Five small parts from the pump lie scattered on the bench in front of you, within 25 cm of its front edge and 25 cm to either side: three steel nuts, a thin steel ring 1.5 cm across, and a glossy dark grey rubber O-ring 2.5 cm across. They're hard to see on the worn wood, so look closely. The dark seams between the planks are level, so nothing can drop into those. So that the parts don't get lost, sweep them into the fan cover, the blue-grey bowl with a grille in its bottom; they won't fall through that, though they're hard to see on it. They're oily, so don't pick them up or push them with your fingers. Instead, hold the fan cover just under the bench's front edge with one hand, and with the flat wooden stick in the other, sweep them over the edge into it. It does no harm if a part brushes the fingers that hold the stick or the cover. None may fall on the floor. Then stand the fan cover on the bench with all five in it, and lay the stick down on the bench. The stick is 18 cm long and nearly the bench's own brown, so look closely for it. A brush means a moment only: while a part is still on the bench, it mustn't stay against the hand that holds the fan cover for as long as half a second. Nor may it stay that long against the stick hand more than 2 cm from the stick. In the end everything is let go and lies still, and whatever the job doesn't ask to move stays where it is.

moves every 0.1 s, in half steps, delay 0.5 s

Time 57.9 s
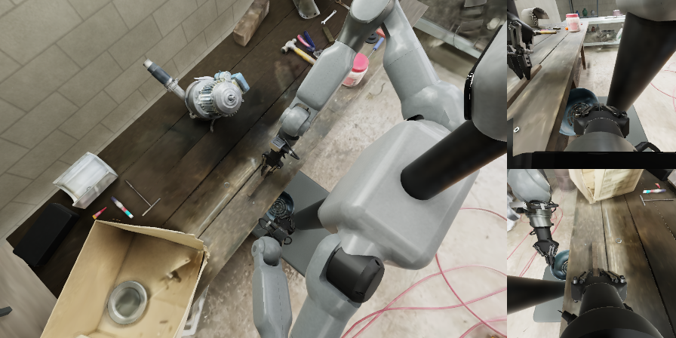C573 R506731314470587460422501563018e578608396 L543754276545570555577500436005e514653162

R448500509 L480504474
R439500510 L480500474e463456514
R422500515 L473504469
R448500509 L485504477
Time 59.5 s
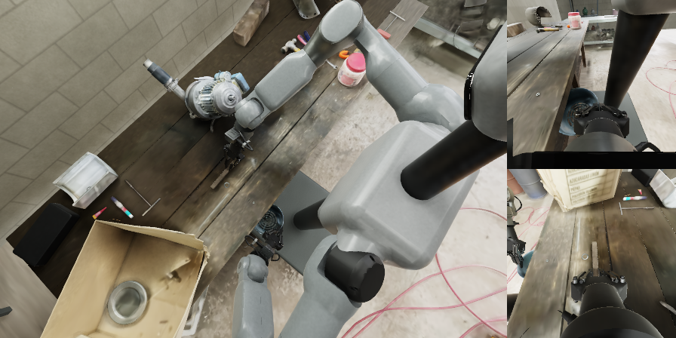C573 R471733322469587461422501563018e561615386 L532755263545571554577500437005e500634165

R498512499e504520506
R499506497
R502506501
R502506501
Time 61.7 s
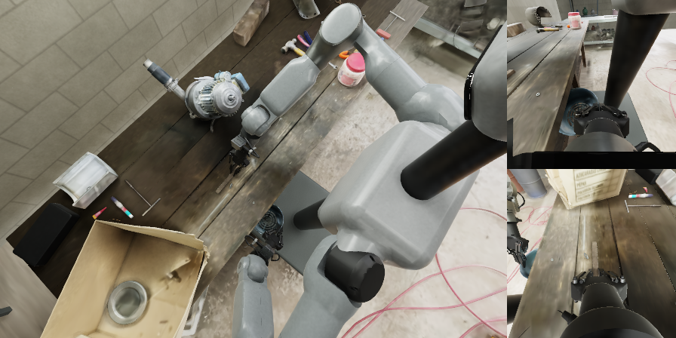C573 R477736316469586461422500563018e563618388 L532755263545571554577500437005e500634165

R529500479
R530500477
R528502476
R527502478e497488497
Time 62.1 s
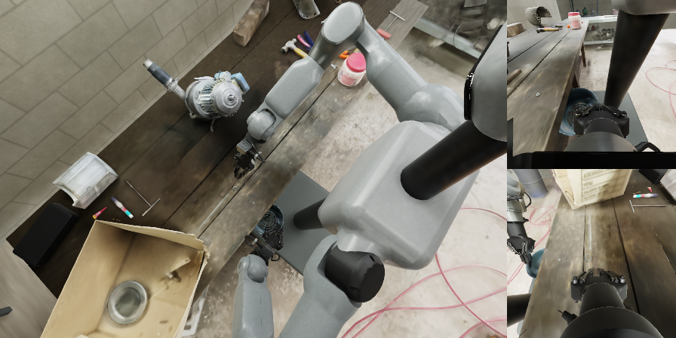C573 R482736312469586461422500563018e564618389 L532755263545571554577500437005e500634165

R529500479e495486496
R531502479
R530502477
R528500476
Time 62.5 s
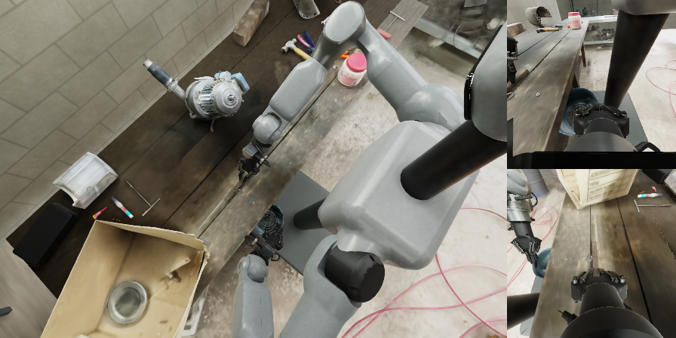C573 R487736308469587461422500563018e565618390 L532755263545571554577500437005e500634165

R530500477
R530502477
R528500476
R530500477e495492496
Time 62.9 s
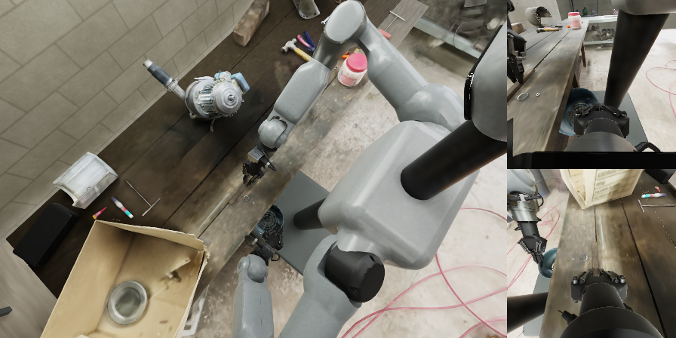C573 R492736303469586461422500563018e565617390 L532755263545571554577500437005e500634165

R530502477e494492494
R527502478
R530500477
R530500475
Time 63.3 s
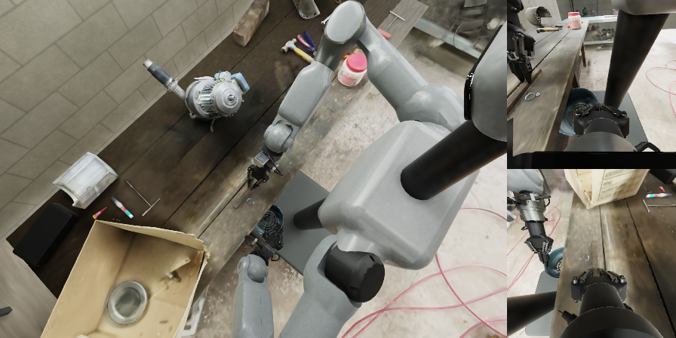C573 R497737300469586461422500563018e564618390 L532755263545571554577500437005e500634165

R530500477
R528500476
R528500476
R528502474
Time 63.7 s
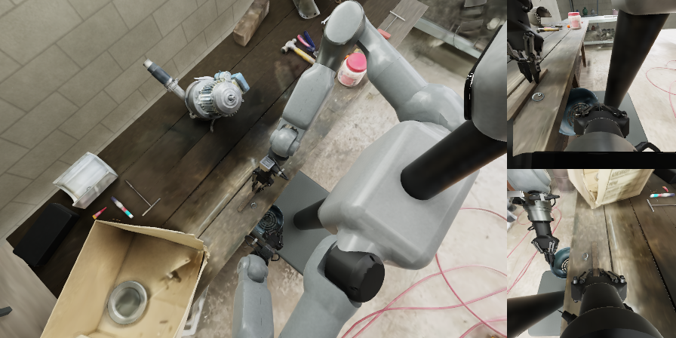C573 R502737296469586461423501563018e564617389 L532755263545571554577500437005e500634165

R528502474
R530500475
R533500474
R530500475
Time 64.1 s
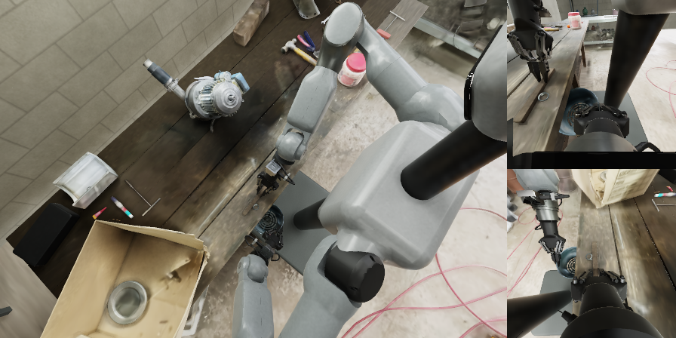C573 R507737292469587461423501563018e563618389 L532755263545571554577500437005e500634165

R530500475
R530500475
R528500474
R525500477
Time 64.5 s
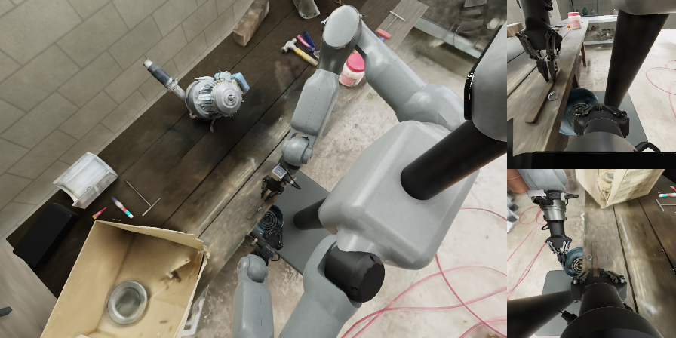C573 R511737288468586461423500563018e562620388 L532755263545571554577500437005e500634165

R524500481
R512490490
R501478496
R490470503
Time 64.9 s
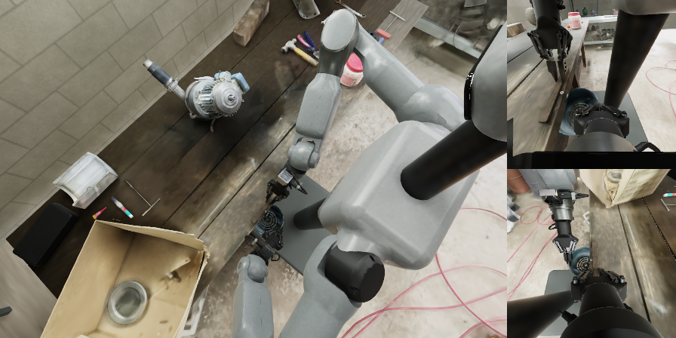C573 R516737284469587461423500563018e561622388 L532755263545571554577500437005e500634165

R489468507
R492480505
R495492502
hold
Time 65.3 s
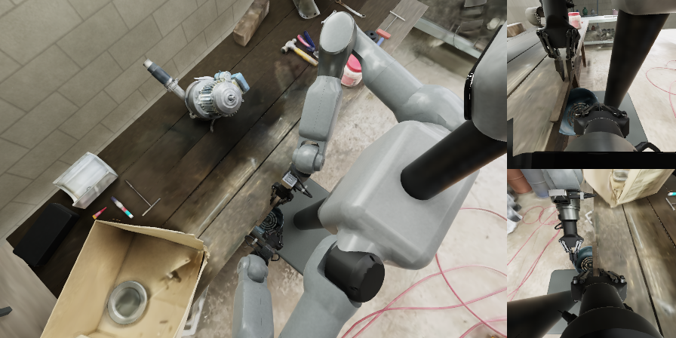C573 R519735282470587461422501563018e561622387 L532755263545571554577500437005e500634165

hold
R502498511 L516500486
R505498523 L533500474
R508500537 L555492460
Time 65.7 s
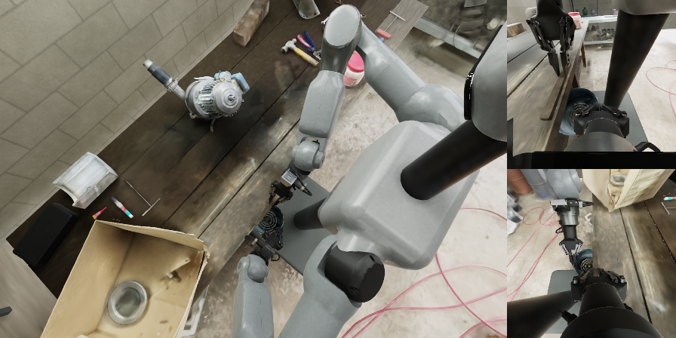C573 R518732283469587461422501563018e562619388 L532755263545571554577500437005e499633165

R508500543 L563484455
R507498539e525470513 L557486459
R504498536e522466510 L537462475
R506500536 L516438491
R507500541 L512424496
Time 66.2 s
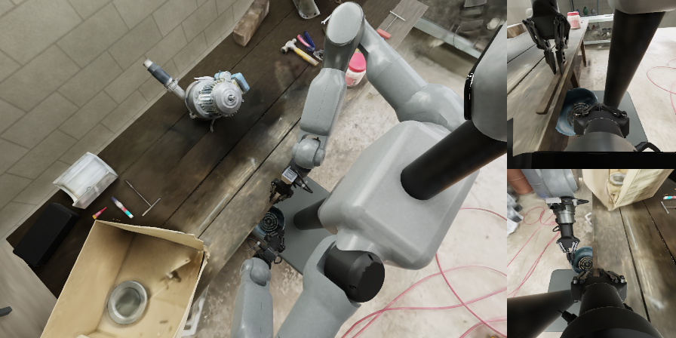C573 R519732286470587460422501562018e565617390 L536755260543571556578501437005e493628170

R504498525 L513452494
R504498525 L510454497
R507498528e521476507 L503440499
R507500539e526474509 L506424502
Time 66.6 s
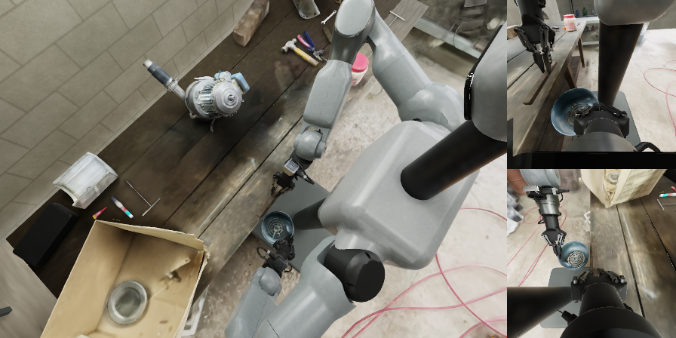C573 R521732294470587460422501563018e570613393 L542748255544571555577501437005e482616182

R503500527 L506452500
R503498527 L497456509498496499496
R506498530 L484444520498492499496
R507498539 L484436526500492500496
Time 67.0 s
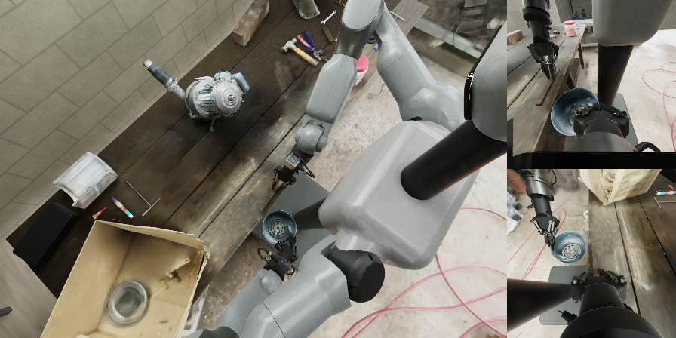C573 R522732299470586460422502563018e575610395 L543736254545571555577500436005e476603195

R507498539 L476464538500488500496
R506498536 L465488551500484500496
R506500536 L459496560502484501496
R502500524 L476498538502492501496
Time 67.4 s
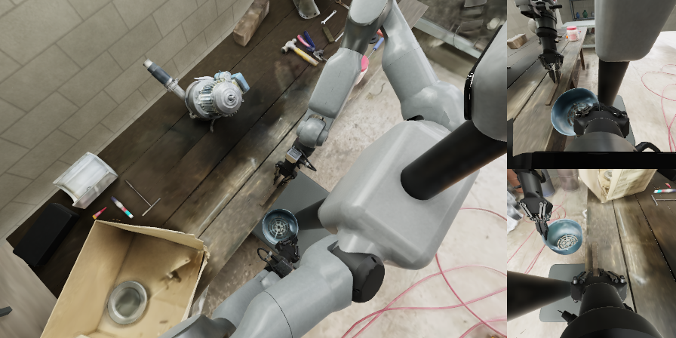C573 R524732305470587460422501562018e579607397 L541725256544571555579499438005e476590205

R501500526 L476500538502492501496
R504498531 L462502548500484500496
R505498540 L456502558500482500496
R501498528 L474500535500490500496
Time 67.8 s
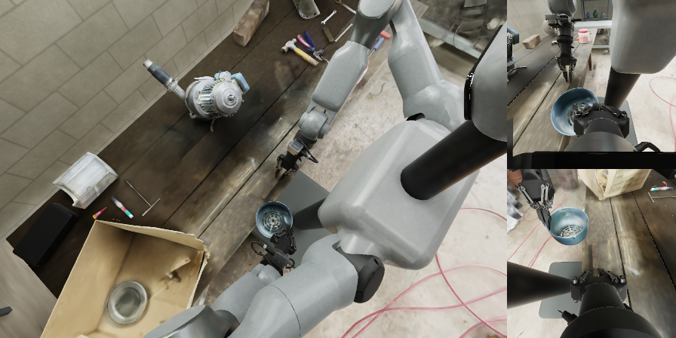C573 R526732311470587460422501562018e586605399 L534720265537571560585499448005e478583209

R501500528 L476500538502492501496
R504500531 L463502548501486498496
R505500540e541498510 L456500558503484499496
R501498528e531502509 L472502537502490501496
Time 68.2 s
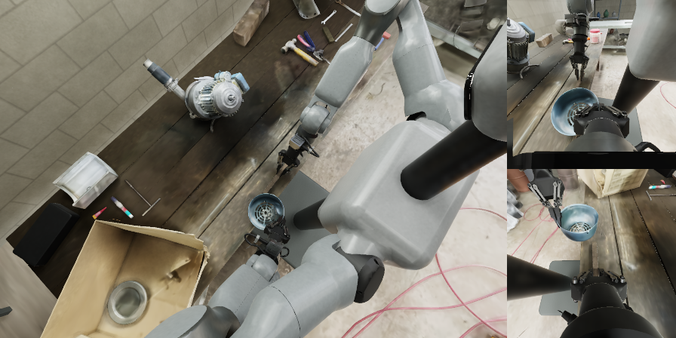C573 R527732317470587460422501563018e591603400 L526721275530571563590500457005e478584208

R501500526 L477506534500492500496
R503500527 L472510537500488500496
R502500529 L471506539502490501496
R501500526 L477506530500490500496e490518505
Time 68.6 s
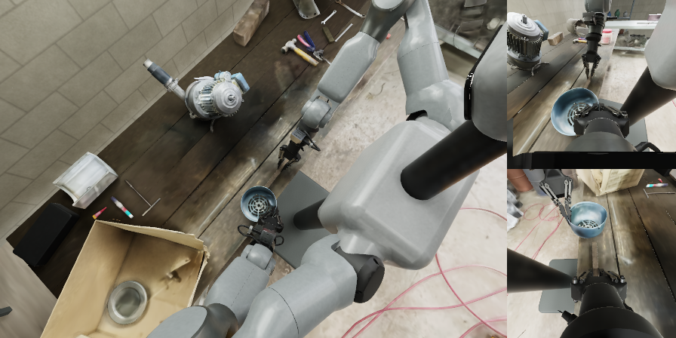C573 R528732322470587460422501562018e595603401 L520721284525571566594499466005e477586207

R500500517 L484504522
R500506517 L492512510
R501510515 L496516505
R501512515 L497516503
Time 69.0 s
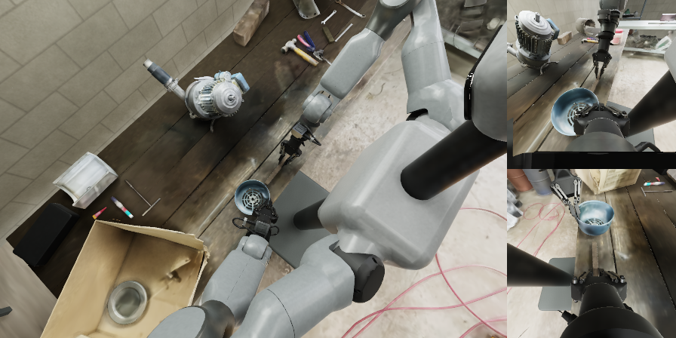C573 R529732327470587460422501563018e600603402 L515722291520571568596499472005e476590206

R501510509 L497514503
R502508507 L497510503
R501510504 L497506501
R501512504
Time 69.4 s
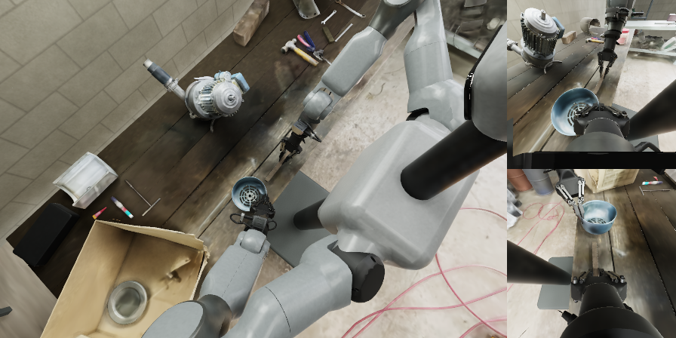C573 R530733330469587461422501563018e602602402 L513724293518571568597499475005e474593207

R499512502
R499510502
R498506499
hold
